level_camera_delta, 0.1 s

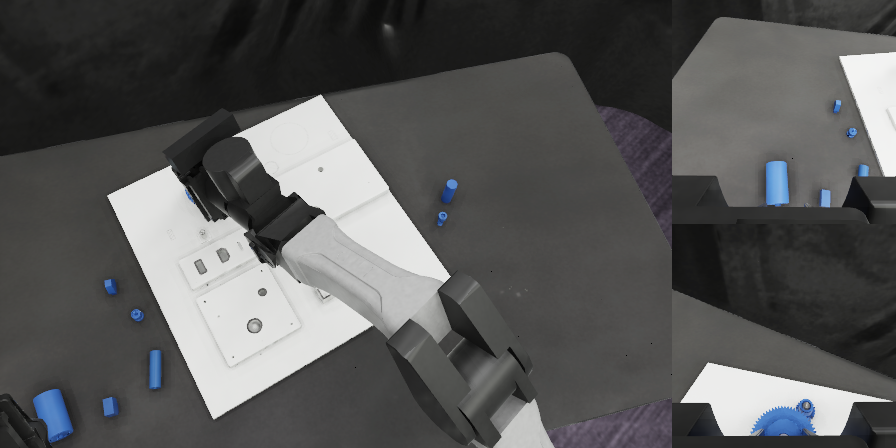R -188 724 399, -64 42 65, 71 1 70, 30. L -332 647 44, -32 64 70, 91 0 42, 32. Camera 780, 1 91 42, 100 -1 0

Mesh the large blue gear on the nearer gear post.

R501500501500501500490 L500500500
